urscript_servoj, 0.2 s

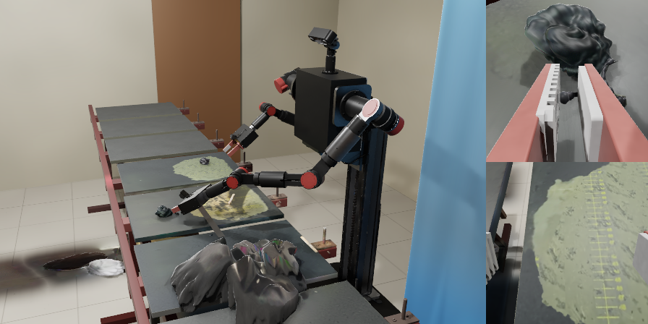R joints 66 -71 -70 -136 28 65 3, 310 -398 114, 77 1 -63, -1 -100 -3, 70. L joints -124 -103 134 -49 -15 25 0, 661 8 43, 63 -57 -53, -67 -75 1, 9. Camera 986 1676 856, -32 -88 -34, -94 34 0
servoj([1.1478, -1.2315, -1.2200, -2.3765, 0.4908, 1.1288, 0.0471]) # right
rq_move(0) # right
servoj([-2.1638, -1.8036, 2.3453, -0.8524, -0.2591, 0.4299, -0.0065]) # left
rq_move(221) # left

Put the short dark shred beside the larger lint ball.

servoj([1.1528, -1.2340, -1.2227, -2.3810, 0.4889, 1.1374, 0.0481]) # right
servoj([-2.1591, -1.8021, 2.3520, -0.8538, -0.2483, 0.4242, -0.0158]) # left
rq_move(255) # left
